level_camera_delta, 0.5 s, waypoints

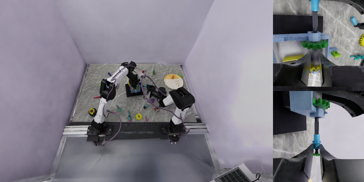R 118 840 575, -75 19 63, -4 -97 25, 16. L 2 837 569, 53 83 -15, 15 -27 -95, 20. Camera 937, 1 85 53, 100 -2 0

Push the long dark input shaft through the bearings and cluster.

R482498501500499501484 L500500501500500500480
